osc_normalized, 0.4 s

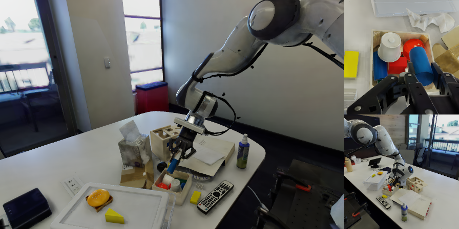R 597 -11 124, 2 70 -71, 95 20 22, 28. Camera 149 530 629, 60 -71 -37, -77 -63 -3

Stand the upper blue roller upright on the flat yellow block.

[-0.183, 0.016, 0.038, -0.406, -0.044, 0.019, 0.99]
